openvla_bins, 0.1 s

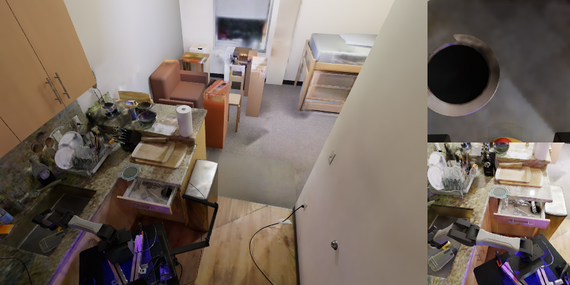R -1191 647 1658, -32 24 92, 75 -53 40, 20. Camera 1499, 0 -73 -68

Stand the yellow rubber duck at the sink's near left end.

114 114 118 134 118 141 30
